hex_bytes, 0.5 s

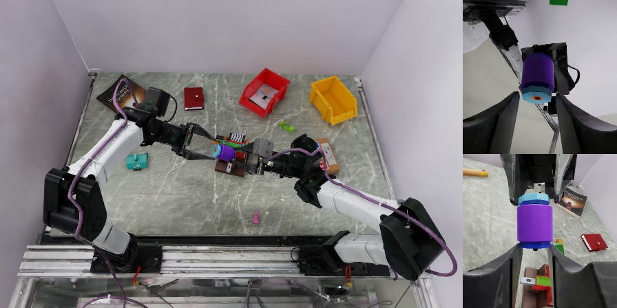R 31 732 439, -97 1 23, 20 -40 89, 33. L -29 706 443, 89 46 -3, 30 -52 80, 45. Camera 953, 3 85 52, 100 -3 0

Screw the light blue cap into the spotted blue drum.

800800800800800800FFF80D8048067EB8127F69C5
